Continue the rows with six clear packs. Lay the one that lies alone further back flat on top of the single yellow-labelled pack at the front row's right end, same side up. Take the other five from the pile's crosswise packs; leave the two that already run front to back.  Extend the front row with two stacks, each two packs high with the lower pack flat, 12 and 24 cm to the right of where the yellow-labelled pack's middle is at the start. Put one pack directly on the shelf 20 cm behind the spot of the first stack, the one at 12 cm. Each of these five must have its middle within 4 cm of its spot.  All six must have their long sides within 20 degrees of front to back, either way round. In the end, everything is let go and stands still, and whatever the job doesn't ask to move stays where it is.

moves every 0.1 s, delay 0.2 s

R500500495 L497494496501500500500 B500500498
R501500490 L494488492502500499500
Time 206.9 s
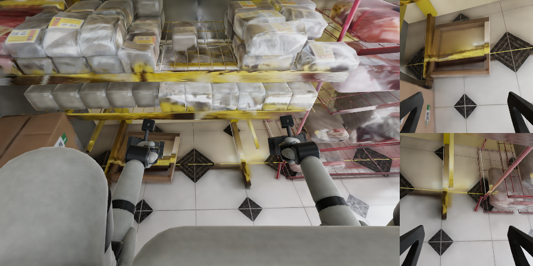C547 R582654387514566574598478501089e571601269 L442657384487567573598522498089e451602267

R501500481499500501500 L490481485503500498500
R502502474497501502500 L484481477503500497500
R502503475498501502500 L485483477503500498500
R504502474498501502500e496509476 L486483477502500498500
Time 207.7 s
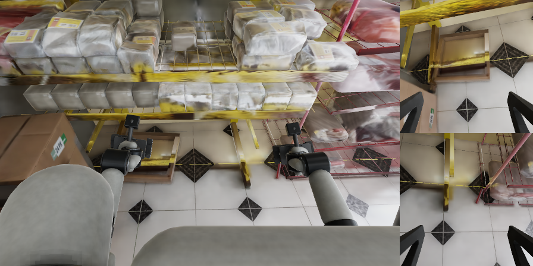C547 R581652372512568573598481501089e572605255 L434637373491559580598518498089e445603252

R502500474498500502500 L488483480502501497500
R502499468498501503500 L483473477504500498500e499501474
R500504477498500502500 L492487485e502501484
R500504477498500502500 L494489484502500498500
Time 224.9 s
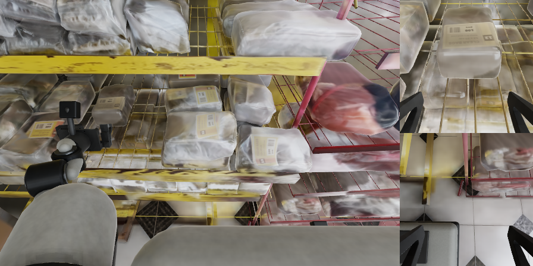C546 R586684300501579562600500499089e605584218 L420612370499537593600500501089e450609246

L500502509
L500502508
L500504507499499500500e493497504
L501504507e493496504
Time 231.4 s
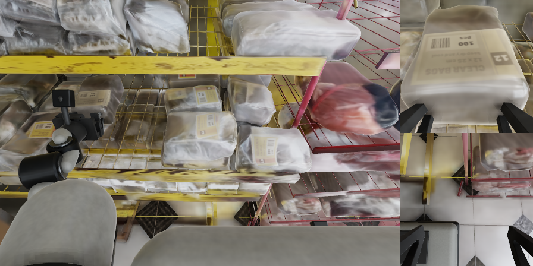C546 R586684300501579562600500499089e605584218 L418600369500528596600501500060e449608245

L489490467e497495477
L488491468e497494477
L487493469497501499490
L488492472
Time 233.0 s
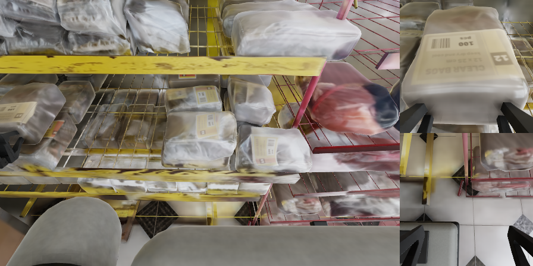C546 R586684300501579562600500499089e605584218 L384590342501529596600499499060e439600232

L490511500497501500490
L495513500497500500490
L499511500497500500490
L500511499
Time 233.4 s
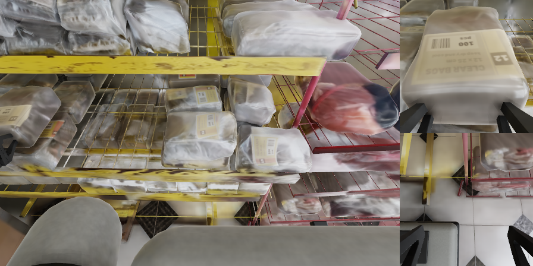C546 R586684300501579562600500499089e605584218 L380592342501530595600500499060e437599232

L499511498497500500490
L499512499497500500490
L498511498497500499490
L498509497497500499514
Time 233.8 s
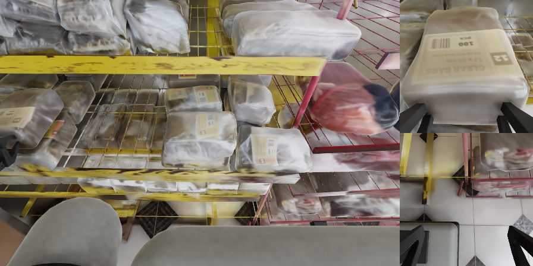C546 R586684300501579562600500499089e605584218 L381594342502531595600500498060e437599232

L498508495498499500510
L498507496498499500521
L498508495497499499513
L498510495497499499508
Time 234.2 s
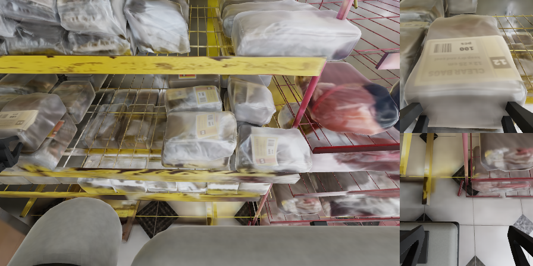C546 R586684300501579562600500499089e605584218 L381594342502530595600501497073e437599232

L498511495497499499500
L498511496497499498500
L498511496497499498500
L499509496497500499500
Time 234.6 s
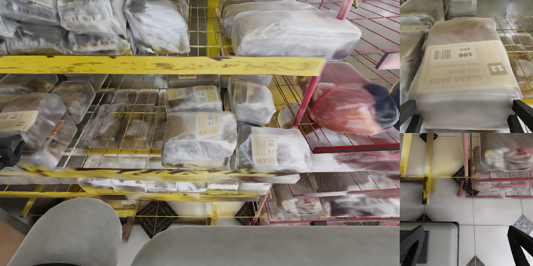C546 R586684300501579562600500499089e605584218 L381593342502530595600501498080e437599232

L498507497
L498505498
hold
hold
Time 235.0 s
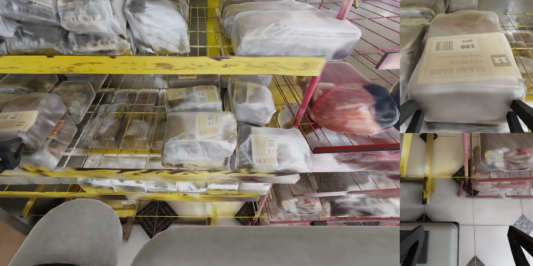C546 R586684300501579562600500499089e605584218 L380595341501532595600500499080e438599231

hold
L500497495
L500495489
L504490480
L510486474
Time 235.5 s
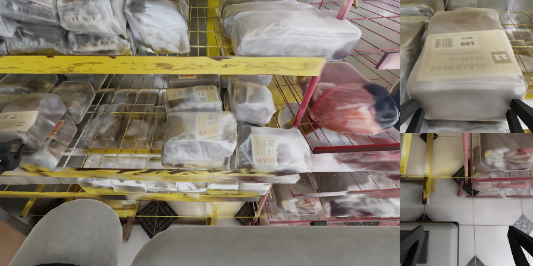C546 R586684300501579562600500499089e605584218 L380596339501533594600501498080e438599230

L522491477500504499500
L531499481499506498500
L528500488500505498500e520506491
L528500492500505499508e521508495
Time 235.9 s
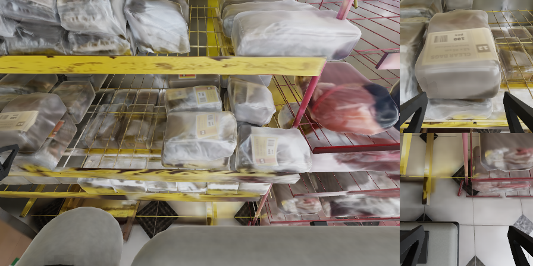C546 R586684300501579562600500499089e605584218 L387592331506534594600501493080e442599224

L532502494500505500508
L538501495501507501505
L523502495500504500500
L523503500501507499500
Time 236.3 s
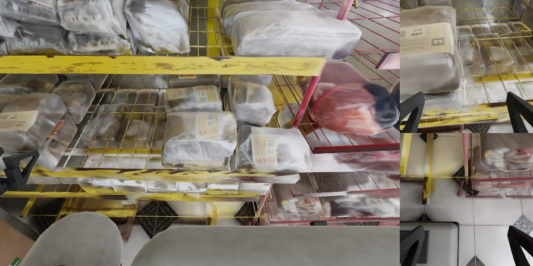C546 R586684300501579562600500499089e605584218 L400593328514535593599501485087e448601221

L532503505501511500500e509503498
L531502505501510500500e510504500
L527506510501512499500
L527508516502517500500
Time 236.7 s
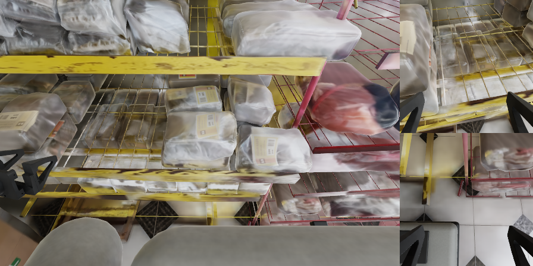C546 R586684300501579562600500499089e605584218 L410595328524536590597500474087e451601218

L529510519501520500500
L525507517501517501500
L518504513501512500500e493502512
L515502511502510500500e496504512
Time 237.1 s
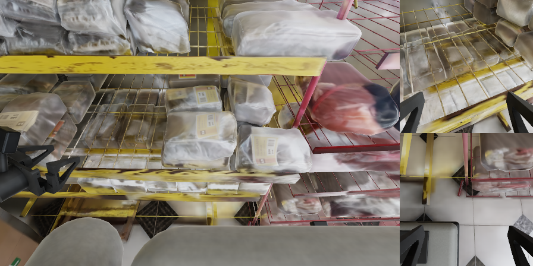C546 R586684300501579562600500499089e605584218 L420600334544534583588499453087e448601220

L513500511502509500500
L511502509501508500500
L509500508501507501500
L508499507502505501500
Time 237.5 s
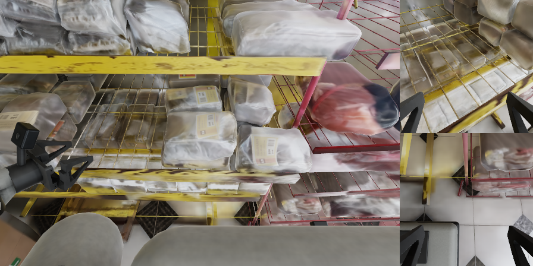C546 R586684300501579562600500499089e605584218 L426602337555534577582498443087e445601223

L506499505502504500500e501503507
L506499505501504500500e502503508
L506498506502504500500
L506499505502504500500
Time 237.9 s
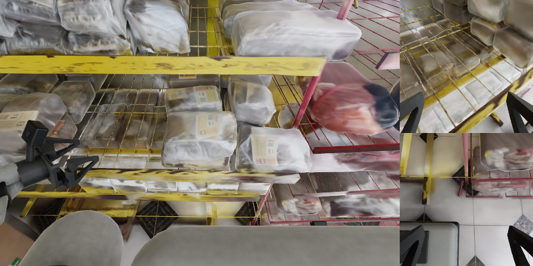C546 R586684300501579562600500499089e605584218 L428603338559534573578499437087e444601225

L504499504501503500500
L503498503
L502497503
L502497502
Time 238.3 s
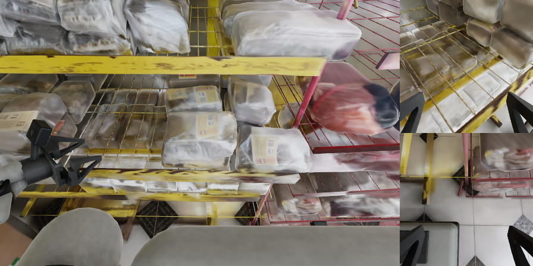C546 R586684300501579562600500499089e605584218 L430604339562533571576499435087e443602226

L501497502
L501497502
L501497502
L501497501
L501498501
hold
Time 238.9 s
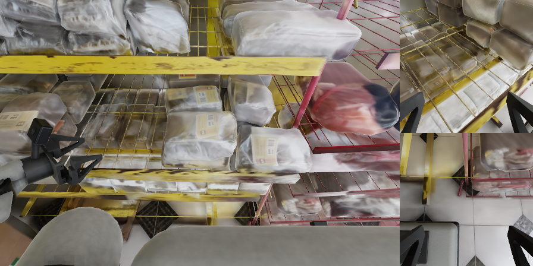C546 R586684300501579562600500499089e605584218 L430604340562533571576499435087e443602227

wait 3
B503501495
B504503489
B506505484
B507506481
B507507481
B507507481
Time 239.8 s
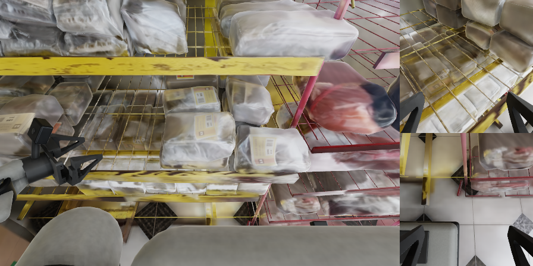C546 R586684300502579562600500498089e604584218 L431603341563533570575499434087e443602228

B507508481
B507508481
B507508481
B507508481
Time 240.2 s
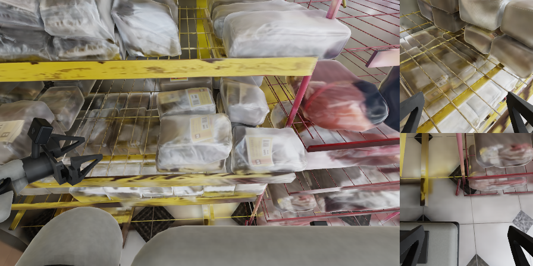C547 R586683292501579562600500499089e605583210 L430602333562533571575500434087e443601219

B507507481
B507507481
B507507481
B508508481
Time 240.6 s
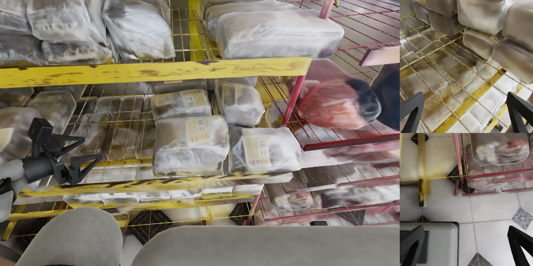C547 R588687296500579562600500500089e609586215 L432606334561533572576500435087e447604221

B508508481
B507508481
B507508481
B507507481
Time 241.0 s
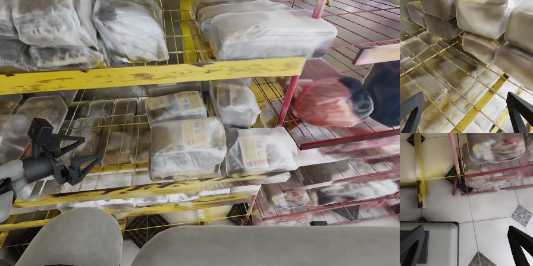C547 R587685294501579562600500499089e607584212 L431604333562533572576500435087e445602220

B507507481
B507507481
B507508481
B507508481
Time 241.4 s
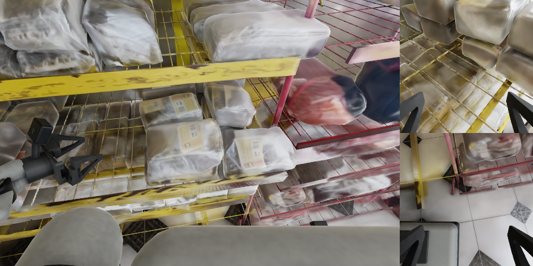C546 R588686295501579562600500499089e608585214 L432605334562533572576500435087e446603221

B507508481
B507508481
B507508481
B507507481
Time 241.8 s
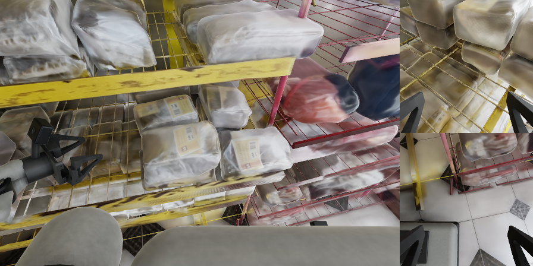C547 R587684296500579562600500500089e608583215 L431603334561533572576500435087e446601221

B507507481
B507507481
B507508481
B507508482
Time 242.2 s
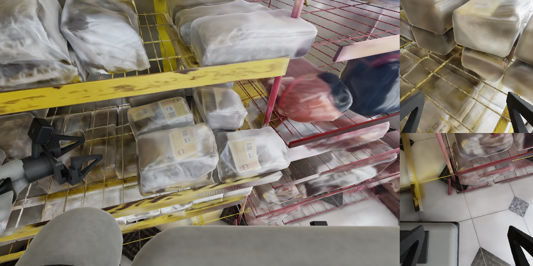C547 R586683294501579562600500499089e605582212 L430602333562533571576500435087e443600220

B507508481
B507508481
B507508481
B507508481
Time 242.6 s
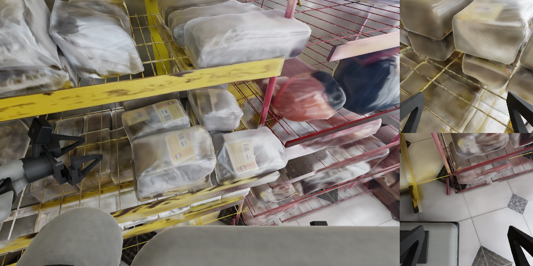C547 R584683293501579562600500500089e604582211 L428602332561533572576500435087e442600219

B507507481
B507507481
B507507481
B505506487
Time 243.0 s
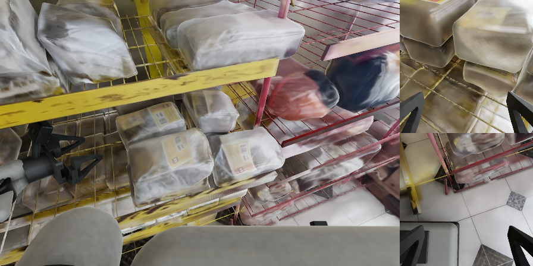C546 R582686299501579562600500499089e602585217 L427605338562533571576500435087e440603225

B503504493
hold
hold
hold
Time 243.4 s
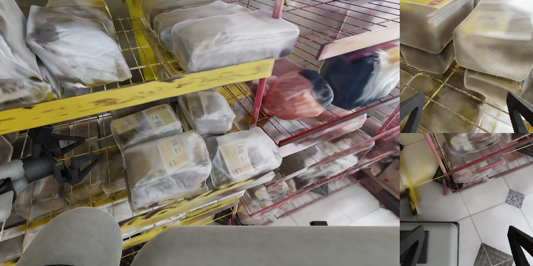C547 R587682294500579562600500500089e608581213 L431601332561533572576500436087e445599219

hold
L498499506500502500500
L498499513500505500500
L495498526500509500500
L494497534501512501500
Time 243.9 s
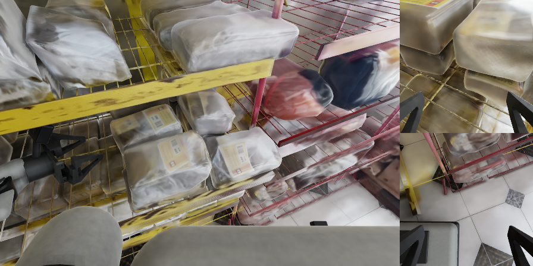C547 R587682294500579562600500501089e608581213 L430602334563533570575499433087e443598222

L494495530501510501500
L494493530501510501500
L494495533501512501500
L491496535501511501500
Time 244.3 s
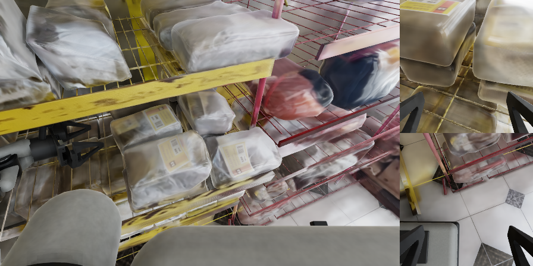C547 R587682294500579562600500501089e608581213 L429602345573532560564499423087e433594235

L494491522501507501500
L496493519501506501500e482479521
L497498518500507500500e482477522
L494497519500506500500
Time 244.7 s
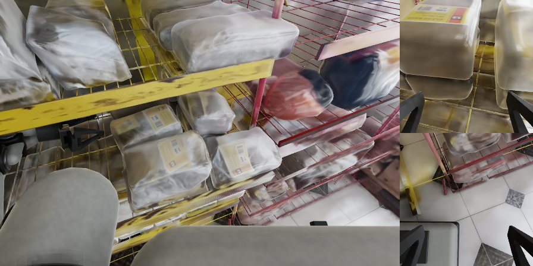C547 R587682294500579562600500501089e608581213 L428601355580533550553500415087e426588248

L494490517502505500500
L497492514501504500500
L497497510500503500500e492484513
L498497508e491483510
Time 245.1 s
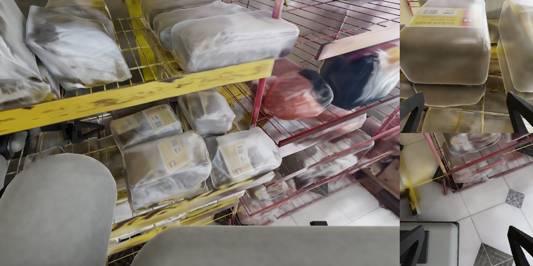C547 R587682294500579562600500501089e608581213 L426601362583533545547500412087e422582255

L496495508501502500500
L496494509
L498495509501502500500
L499497507500503500500e496486512
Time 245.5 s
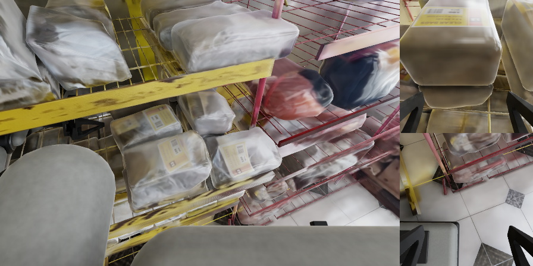C547 R587682294500579562600500501089e608581213 L425601365584533542545500410087e420577260

L500498505e496488508
L499496502
L497493502
L498495501
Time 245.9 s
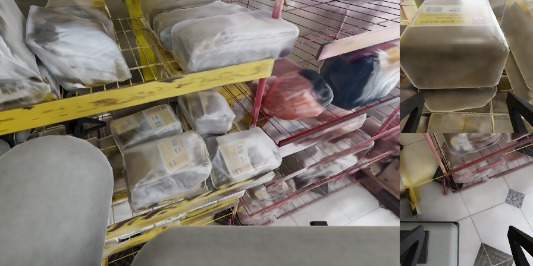C547 R587682294500579562600500501089e608581213 L426602366586534538541499409087e419574263

L498496501
L498496501
L498496501
L499497501
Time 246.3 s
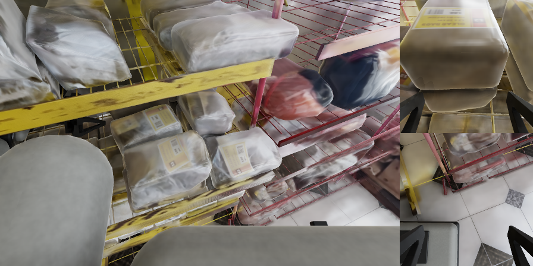C547 R587682294500579562600500501089e608581213 L426602366586533538541499409087e419574263

L499497501
hold
hold
hold
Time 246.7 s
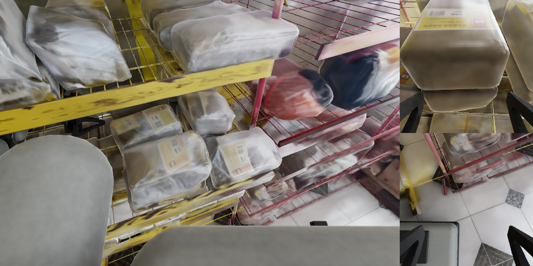C547 R587682294500579562600500501089e608581213 L426601366586533539541499409087e419574263

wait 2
L504499504
L508498508500499501500
L517498513
L524500514499500502500
